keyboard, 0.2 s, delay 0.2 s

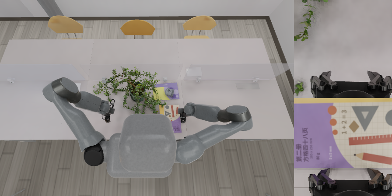R 313 1330 280, -2 100 0, -1 0 100, 89. L -320 1244 270, 0 100 0, -18 0 -98, 89. Camera 1338, 0 94 33, 100 0 0

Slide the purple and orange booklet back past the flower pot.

R> a21 q1 j2 x1
